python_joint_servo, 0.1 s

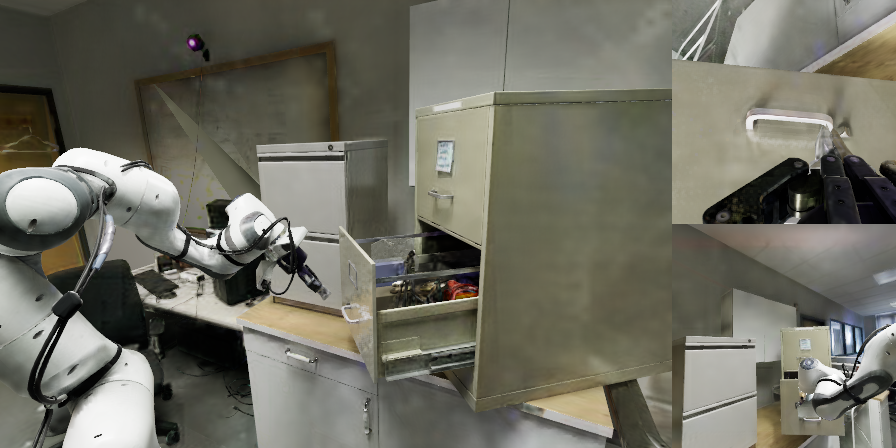R joints -30 -23 33 -142 -27 144 64, 525 -40 280, 40 -44 -80, 69 73 -5, 1. Camera -183 -552 695, 81 53 -24, 54 -84 -4
arm.servo_j([-0.530, -0.410, 0.568, -2.484, -0.463, 2.512, 1.116])
arm.gripper.move(0.001)

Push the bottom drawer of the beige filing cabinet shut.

arm.servo_j([-0.636, -0.329, 0.639, -2.414, -0.592, 2.561, 1.270])
arm.gripper.move(0.000)
